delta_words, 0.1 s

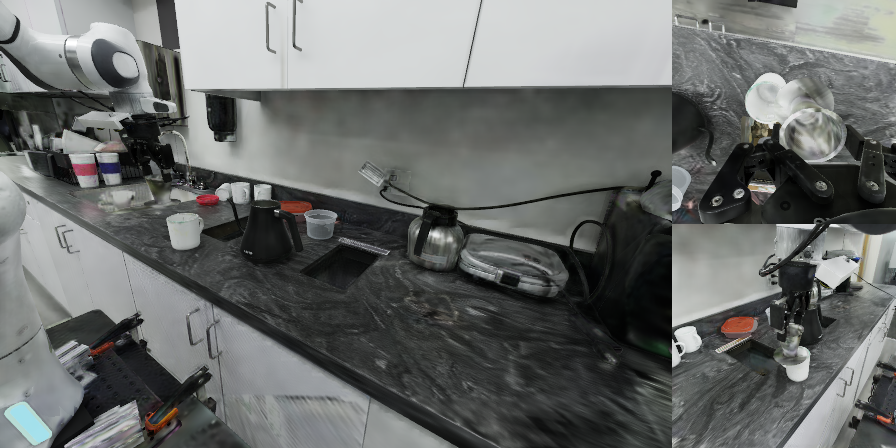R -492 164 725, 5 99 12, -92 0 38, 72. Camera 362, 2 34 94, 100 -7 0

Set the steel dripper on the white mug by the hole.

R right 3 up 1 away 1 tipaway 0 close 10
